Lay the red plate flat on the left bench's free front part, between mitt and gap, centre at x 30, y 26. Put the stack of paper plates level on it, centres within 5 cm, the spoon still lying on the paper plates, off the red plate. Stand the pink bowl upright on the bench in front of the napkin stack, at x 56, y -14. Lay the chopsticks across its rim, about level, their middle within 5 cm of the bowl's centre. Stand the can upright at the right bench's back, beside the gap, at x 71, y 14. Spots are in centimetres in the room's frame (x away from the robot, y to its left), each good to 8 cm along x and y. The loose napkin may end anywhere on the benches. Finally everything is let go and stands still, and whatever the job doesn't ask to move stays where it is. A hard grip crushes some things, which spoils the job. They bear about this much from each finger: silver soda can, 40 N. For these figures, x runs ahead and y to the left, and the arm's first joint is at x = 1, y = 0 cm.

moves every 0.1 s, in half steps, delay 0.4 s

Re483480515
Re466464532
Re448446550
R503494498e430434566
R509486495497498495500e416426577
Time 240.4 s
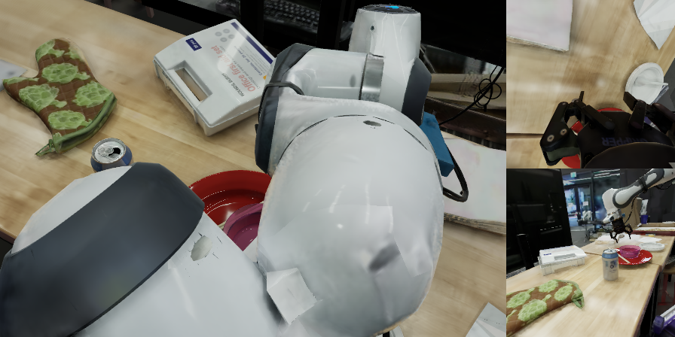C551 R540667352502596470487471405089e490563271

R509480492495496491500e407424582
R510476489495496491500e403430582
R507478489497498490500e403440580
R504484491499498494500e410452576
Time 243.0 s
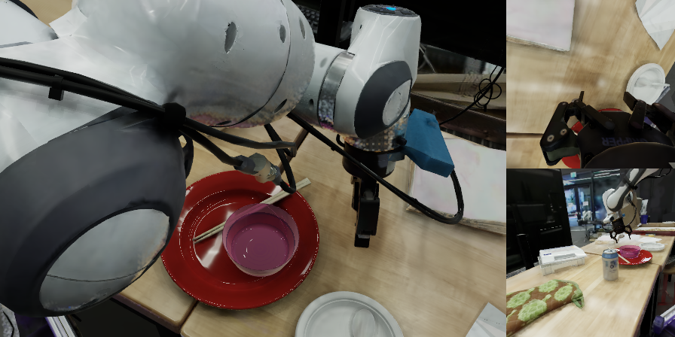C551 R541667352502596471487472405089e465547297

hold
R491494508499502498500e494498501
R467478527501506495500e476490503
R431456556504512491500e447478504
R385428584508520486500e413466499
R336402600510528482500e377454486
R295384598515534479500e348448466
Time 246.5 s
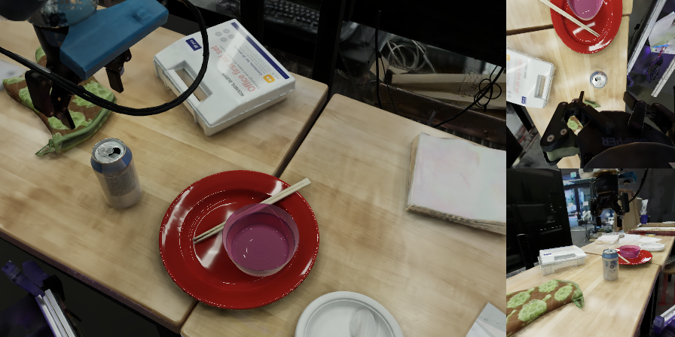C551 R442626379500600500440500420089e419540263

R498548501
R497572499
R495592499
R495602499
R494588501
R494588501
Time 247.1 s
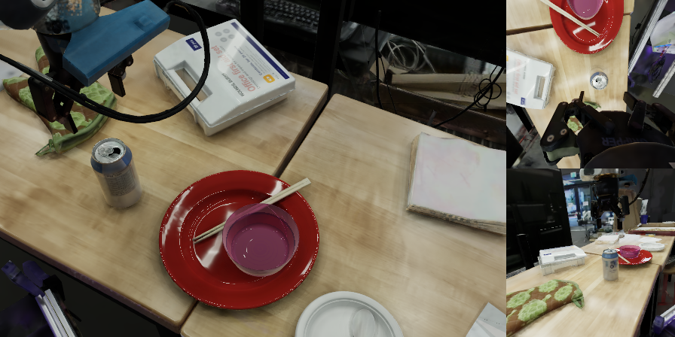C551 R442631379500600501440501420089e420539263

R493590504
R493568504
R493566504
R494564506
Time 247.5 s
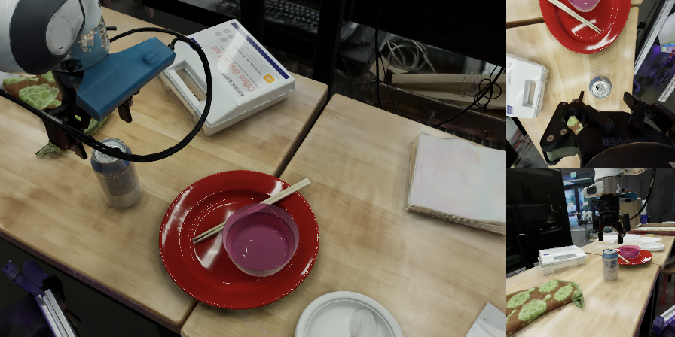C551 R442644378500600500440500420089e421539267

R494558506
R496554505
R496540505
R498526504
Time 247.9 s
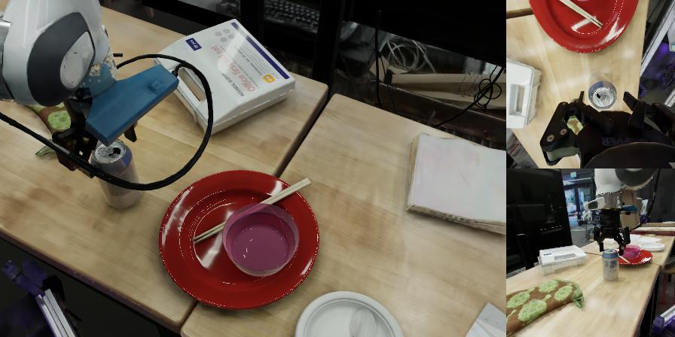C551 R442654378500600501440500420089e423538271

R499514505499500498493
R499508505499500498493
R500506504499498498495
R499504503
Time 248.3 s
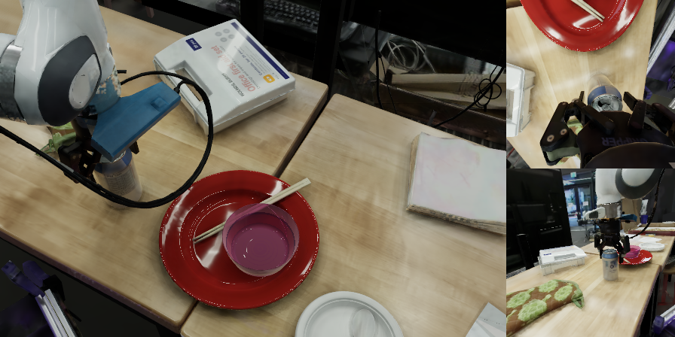C551 R442661378499600500440500420088e424538275

R499504503
R501504502
R504504502
R507502503
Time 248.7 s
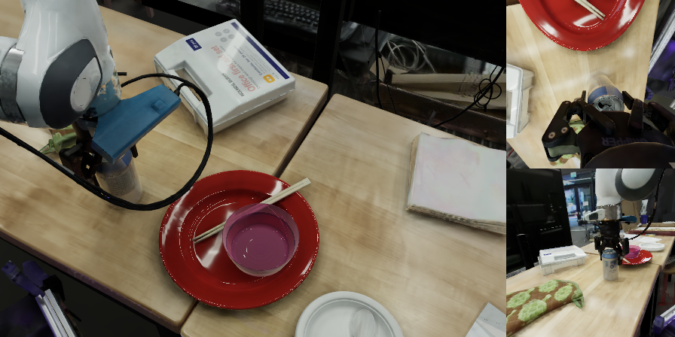C551 R441661378499600501440500420082e425538276

R507500503
R504498502
R502498503499500498460
R502496503499500498460
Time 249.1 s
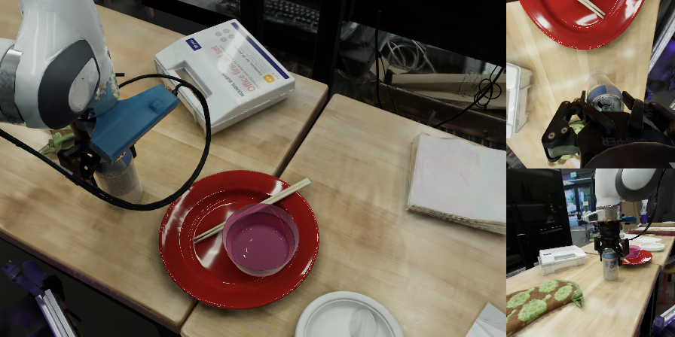C551 R441662378499600500441500419083e424538276

R501498502500500500460
R500498500500500500460
R500500500500500500460
R500500500500500500460
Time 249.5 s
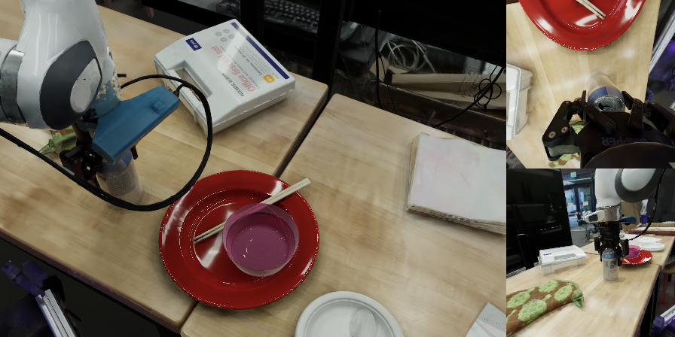C551 R441662378500600500441500419070e424538277

R500500500500500500460
hold
hold
hold
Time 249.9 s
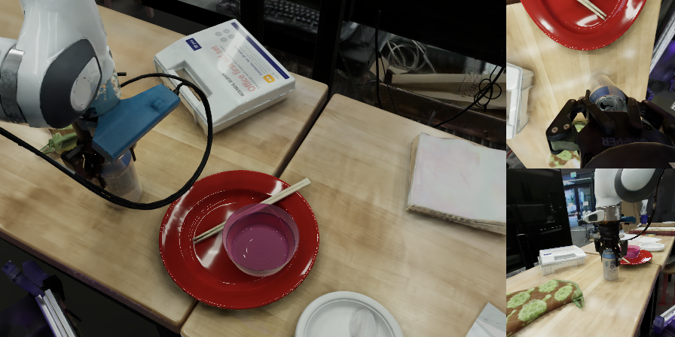C551 R442662379500600500441500419067e424538277

hold
R500490500
R500482500
R500462500
R499442498
R500426493
R501416490
R501424486
R500438484
R498458485
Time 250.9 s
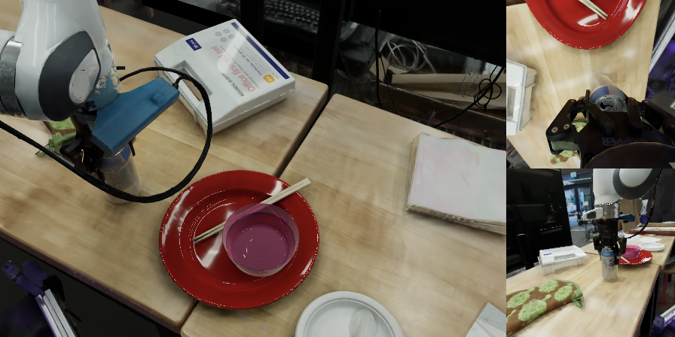C551 R441658380500600500441500419067e424538275

R496474486
R496482486
R496486486
R496486486
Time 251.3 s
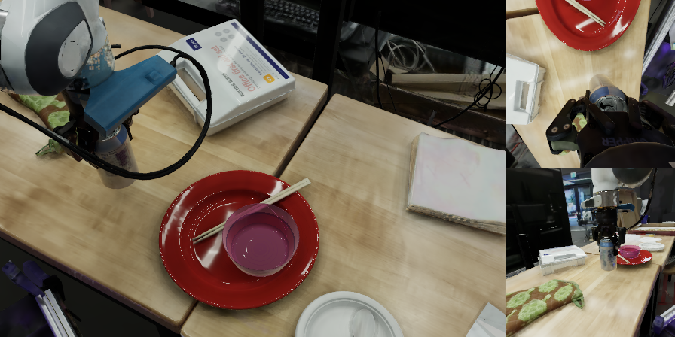C551 R442649380501600501441501420067e422538271

R495486489
R494490494
R493494497
R493498500
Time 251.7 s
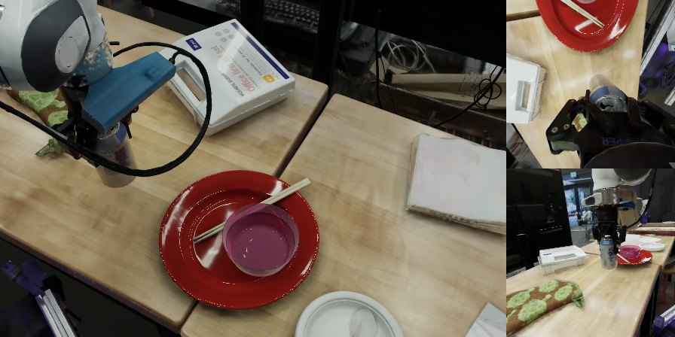C551 R442649379501600500440501420067e422538270

R495502499
R496504500
R497504499
R500504500
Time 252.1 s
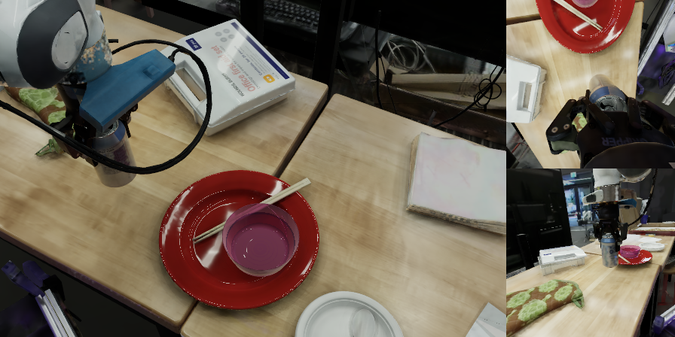C551 R442647379501600500440501420067e421538268

R500504500
R500504500
R500504500
R500504500
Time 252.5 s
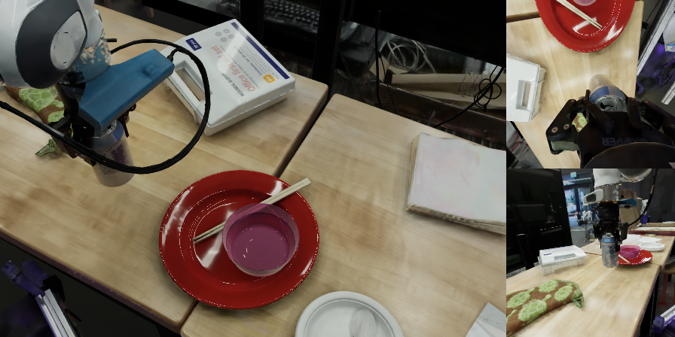C551 R441647379500600500441500419067e421538268

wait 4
R511502507
R522502510
R552502520500504500490
R576500529
R575500532
R587500539501508497490
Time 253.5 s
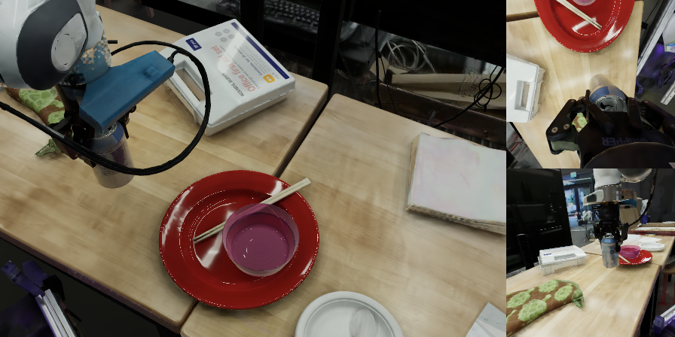C551 R442647378500600500441500419067e422538269

R594500543500512496490
R603500547500516496490
R582500539500512496490
R585502540500516496490
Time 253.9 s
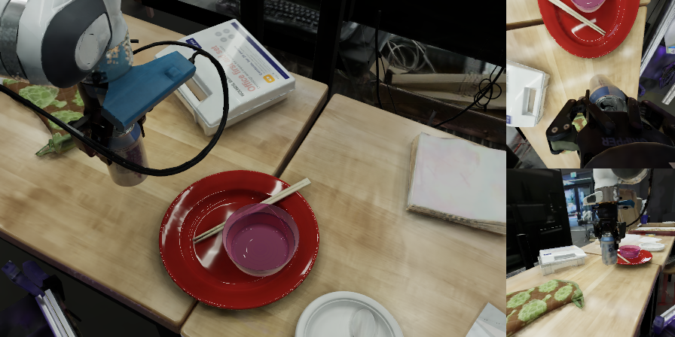C551 R451647380498600500438499422067e424538273

R589502542499518494490
R601500546499524494490
R582500539499522494490
R585500540499524494490
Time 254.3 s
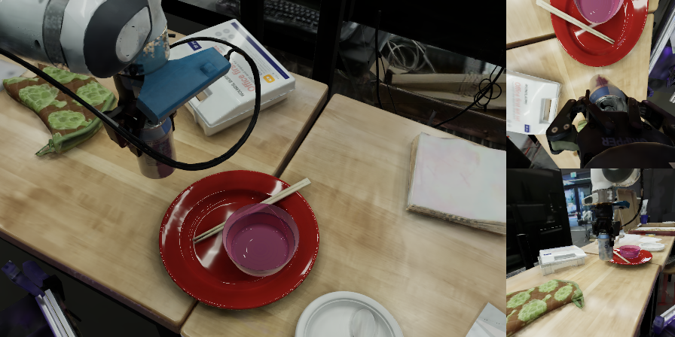C551 R461647384497600500433498426067e428537278

R588502540499526494490
R600500545499528494490
R583500536499522494490
R586500537497524495490
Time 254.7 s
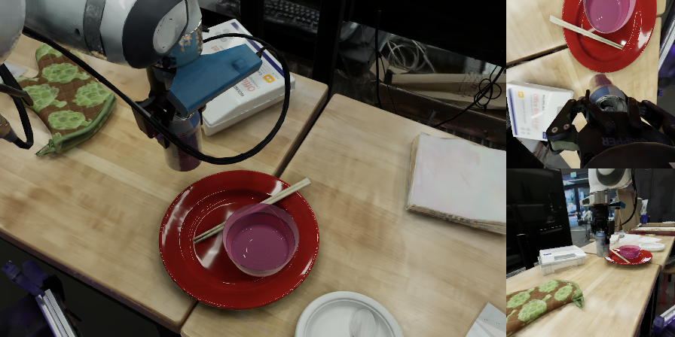C551 R472647388497600500427498432067e432538284

R588502538497526495490
R599500540497530495490
R581500533497524495490
R585500532495524496490
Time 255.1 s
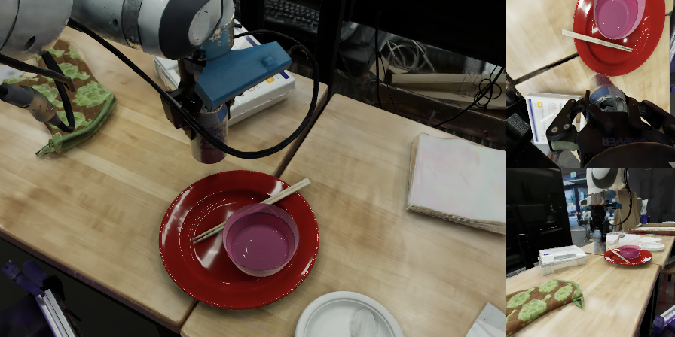C551 R483647392498600501420499440067e437539290

R588500533495526496490
R599498536493530497490
R579498527493524497490
R585500528493524497490
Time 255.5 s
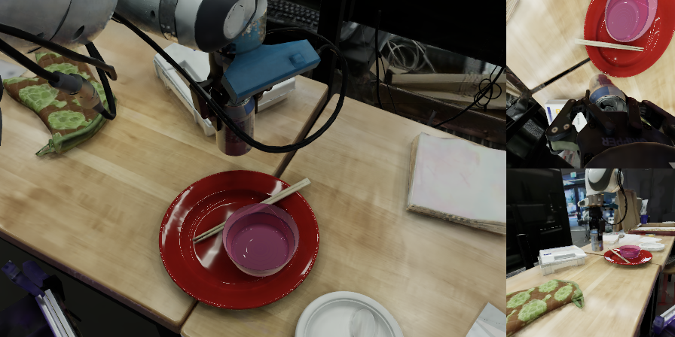C551 R494648396498600502414500449067e442540296

R589500530493526497490
R598500534493530497490
R579500527493524497490
R583502529493524497490
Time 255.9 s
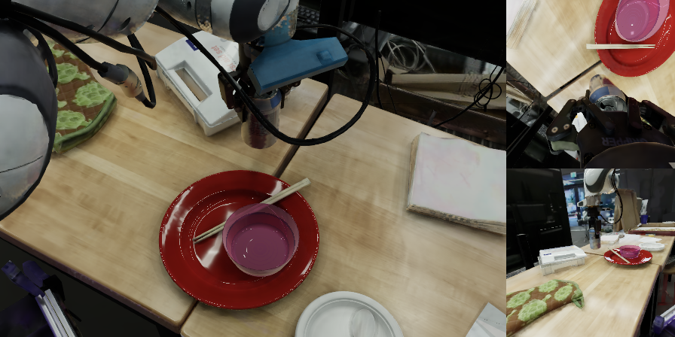C551 R505648400499600502409500458067e448543301

R589502530493526497490
R598500534495530499490
R581500526495524499490
R584510526495522499490
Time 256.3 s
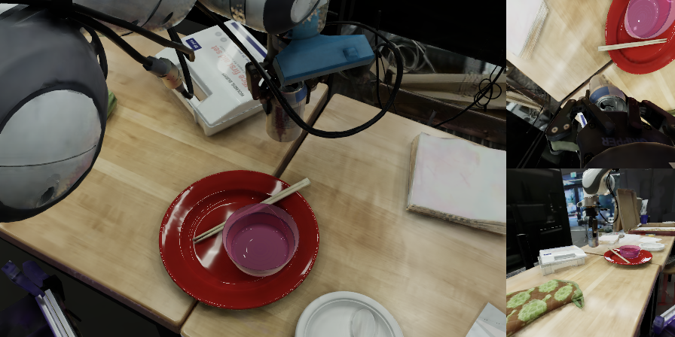C551 R517648404499600502405499469067e454547307

R586518530495520499490
R591522534495522499490
R588534533495518499490
R579542529495516499490
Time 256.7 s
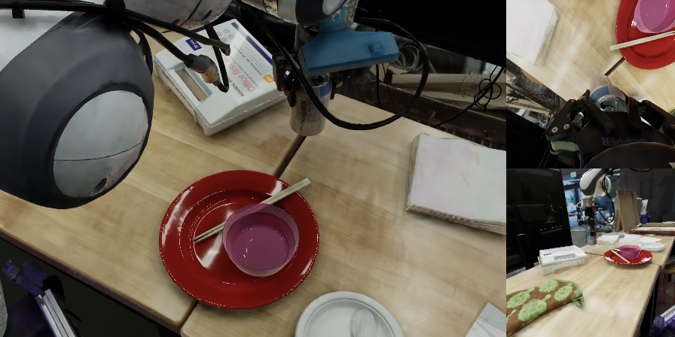C551 R526648407499600502403499478067e459551312

R567544525495512499490
R554538519495510499490
R542532515496510498490
R531526509496508498490
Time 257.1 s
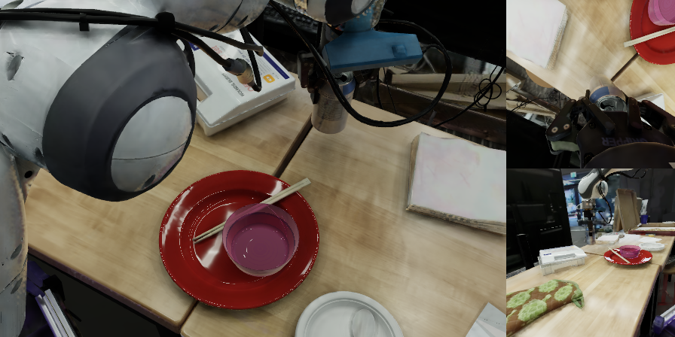C551 R538653411499600502401500484067e465557318

R526522505496508498490
R524520504496506498490
R524518504496506498490
R523516503498506497490
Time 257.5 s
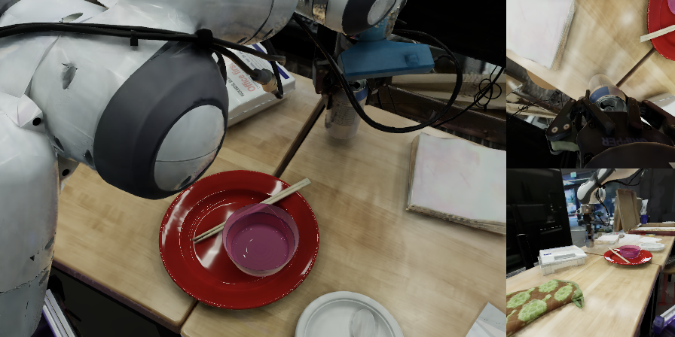C551 R542658413499600501401499486067e469562322

R520516502498506497490
R517518501498506497490
R517514501498506497490
R518510503500506496490
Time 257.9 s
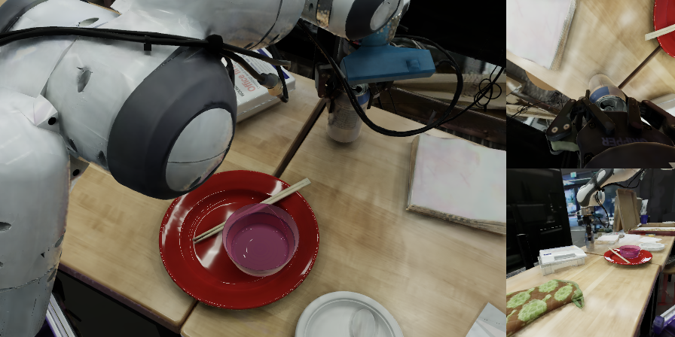C551 R543660414499600500401499486067e470564323

R518506503500506496490
R518502503500506496490
R518502503500506496490
R518502503500506496490
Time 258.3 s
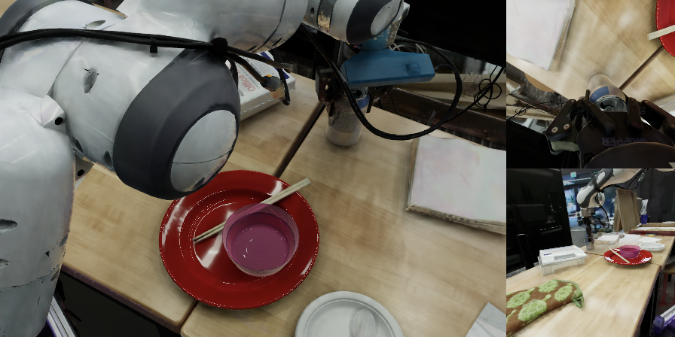C551 R543662413498600500401498486067e471565324

R516504504500504496490
R512504504
R505502504
hold
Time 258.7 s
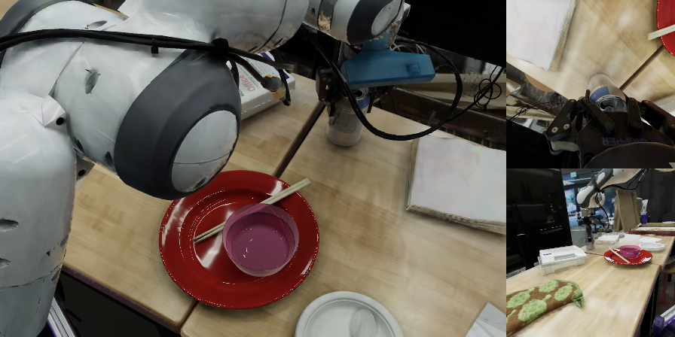C551 R544662413499600500401499487067e471565324

hold
hold
hold
hold
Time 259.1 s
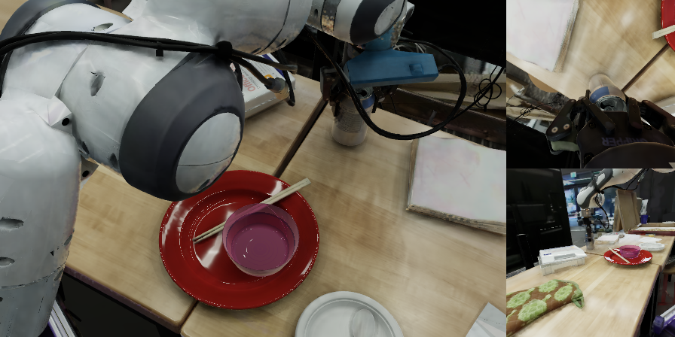C551 R546662414500600500401500488067e472566324

R497502499501500502522
R497502499500500500522
R497502499500500500522
R497502499500500500515
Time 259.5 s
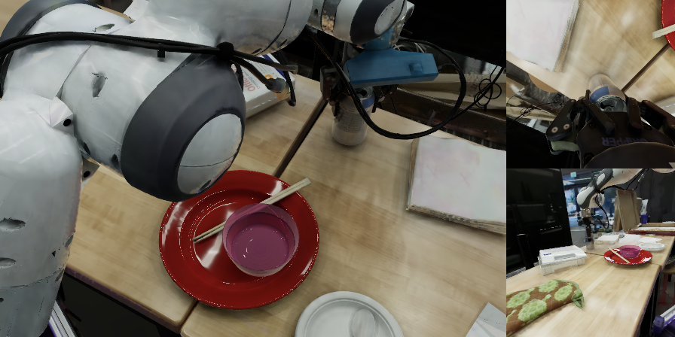C551 R546662414500600500401500488067e472566324

R499502498500500500506
hold
hold
hold
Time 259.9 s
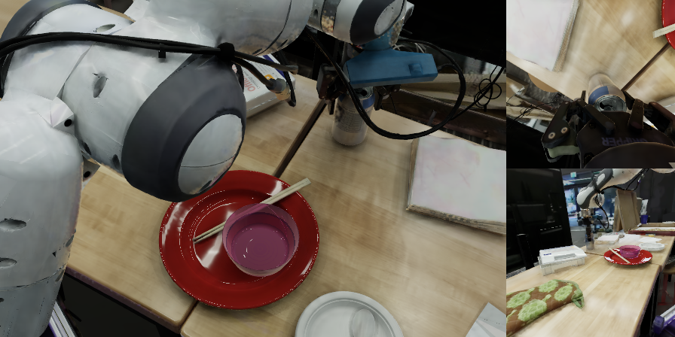C551 R546662414500600500401500488089e472566324

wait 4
R499488498
R499476498
R499444498
R498414497
R487390487498504501500
R476378475497508502500
R454400455495518499493
R434426442493526497493
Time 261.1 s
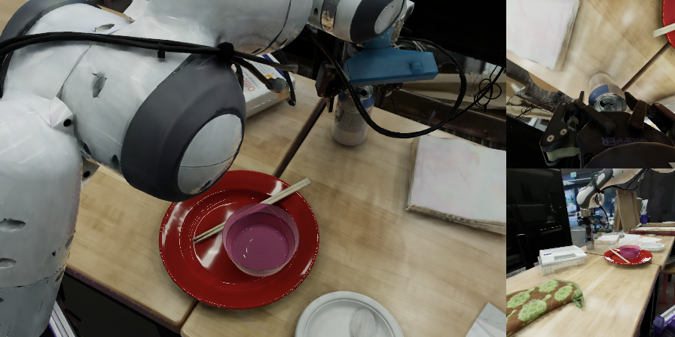C551 R546659415501600501401501488089e471564323

R435458443493522497494
R425484431491524496493
R426498424491528494493
R422506418495532491493
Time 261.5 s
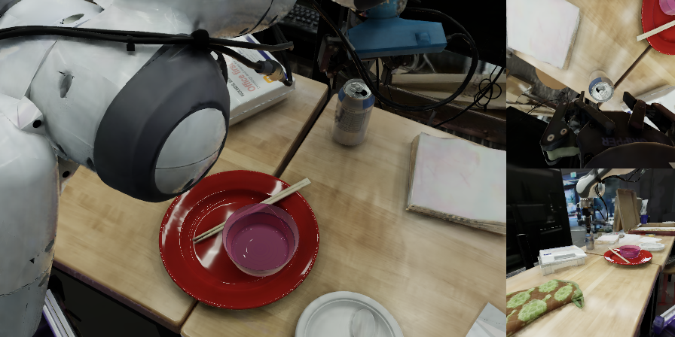C551 R544644413503600502400503496081e467559319

R418506414495534489493
R414504412495534489493
R413502410495534489494
R411502411497534490493
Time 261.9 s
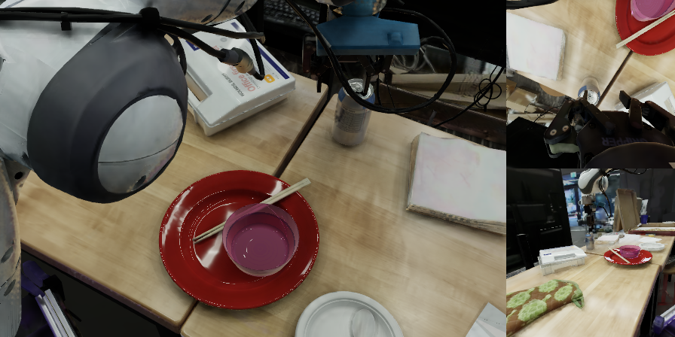C551 R535644405504600498401504509074e460552313

R414502412498534489492
R417502413497534488494
R418502414497534488493
R416502415497534488493
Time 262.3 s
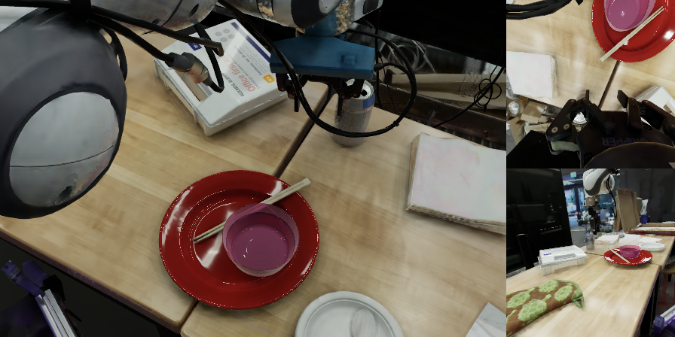C551 R524646395508600494404509526066e452545305

R418500419498534489494
R419500420500534488493
R420500422500532488493
R425500426500530488494
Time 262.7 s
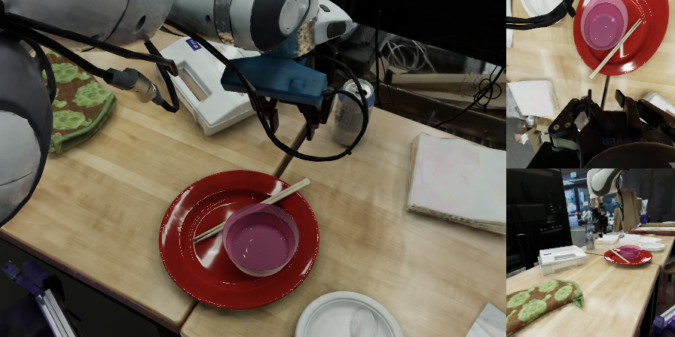C551 R511649383511599489412515544052e444541295

R441496442499522491500
R451496450499520491495
R461494458499518491495
R466496462499516491500
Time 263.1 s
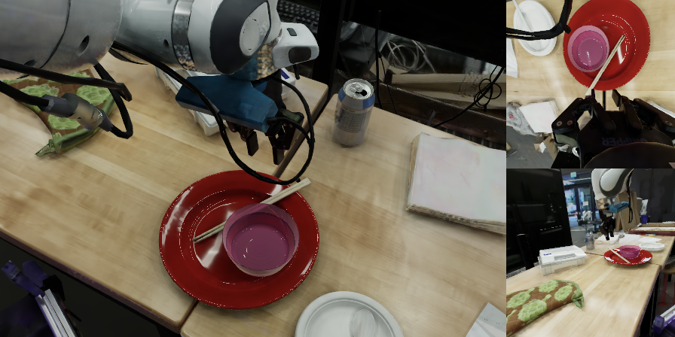C551 R502650375513598486420518557045e438538288

R469494468499514494500
R473494472499510494500
R478492476500508496500
R479490477500508496500
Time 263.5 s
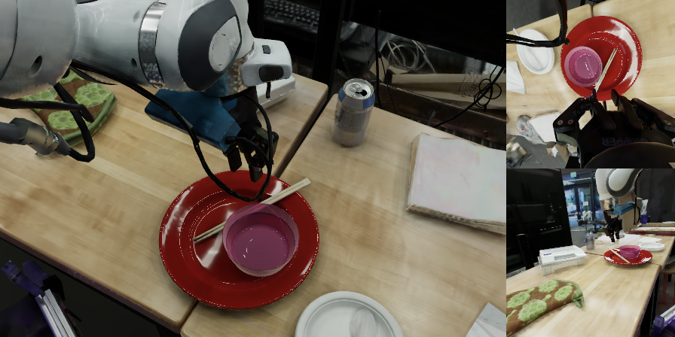C551 R495651368515598484427521565040e434538282

R480490479500508496500
R480490479500506496500
R481490481498506497500
R486490485
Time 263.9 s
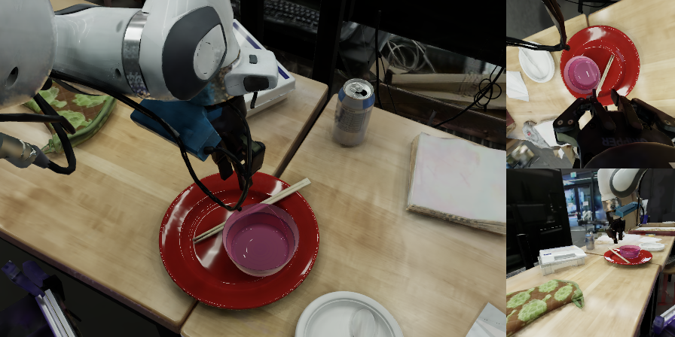C551 R492652366515597484430522568040e432537279

R491490489
R495488491
R496488493
R496488493
